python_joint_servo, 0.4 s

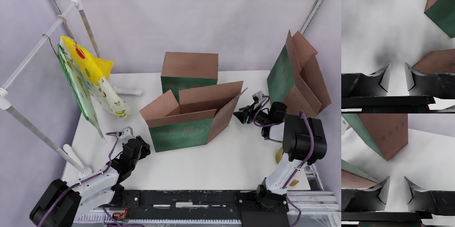R joints -12 107 37 48 -51 -7, 414 -258 71, 73 65 -23, 62 -76 -19, 39. L joints -31 56 6 11 -23 -45, 234 208 34, 81 -6 -58, 22 -89 40, 39. Camera -147 24 953, 53 5 -85, 3 -100 -5
right.servo_j([-0.205, 1.873, 0.653, 0.831, -0.893, -0.125])
right.gripper.move(0.039)
left.servo_j([-0.544, 0.970, 0.110, 0.195, -0.395, -0.790])
left.gripper.move(0.039)

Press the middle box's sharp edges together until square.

right.servo_j([-0.156, 2.092, 0.645, 1.130, -0.818, -0.013])
right.gripper.move(0.040)
left.servo_j([-0.541, 0.962, 0.113, 0.189, -0.387, -0.791])
